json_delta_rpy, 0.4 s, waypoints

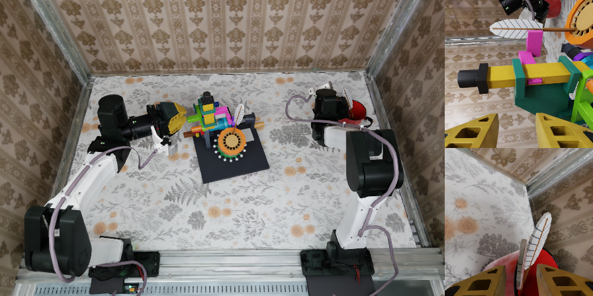R 497 -372 111, 74 -53 -41, -12 -72 69, 22. L 339 124 278, 41 -90 -15, -6 14 -99, 26. Camera -161 0 965, 50 2 -87, 0 -100 -2

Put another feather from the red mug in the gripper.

{"right": {"position": {"x": 2.1, "y": -2.4, "z": -2.7}, "rotation": {"roll": -0.2, "pitch": 0.6, "yaw": -1.5}, "grip": 0.25}, "left": {"position": {"x": 0.0, "y": 0.1, "z": 0.1}}}
